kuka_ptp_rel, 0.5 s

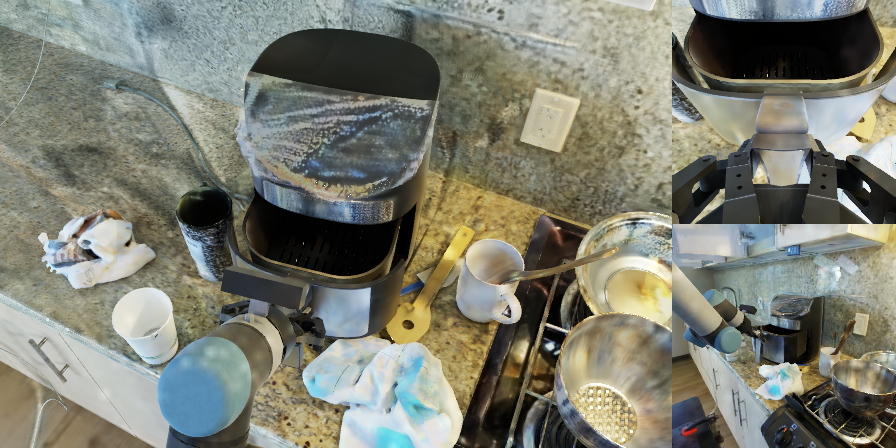R joints -169 -83 138 -191 -90 0, 487 226 174, 70 13 -70, 18 -98 0, 38. Camera 149 -7 865, 57 27 -78, 44 -90 0

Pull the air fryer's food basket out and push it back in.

PTP_REL {A1 0.04, A2 3.28, A3 -4.34, A4 1.05, A5 -0.06, A6 0.03}
GRIP(0.0)
